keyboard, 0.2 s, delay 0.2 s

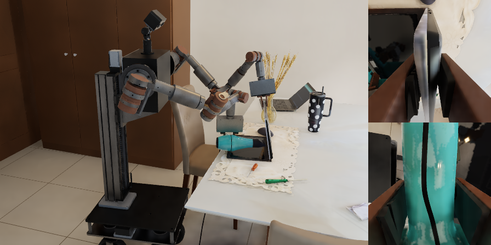R 252 815 1949, 1 99 16, 100 0 -1, 39. L 471 649 2080, 14 95 -29, 96 -20 -19, 15. Base. Camera 873, 0 34 94, 100 0 0

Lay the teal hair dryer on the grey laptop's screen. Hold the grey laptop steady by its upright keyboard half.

R> d1 f1 x39 L> x15
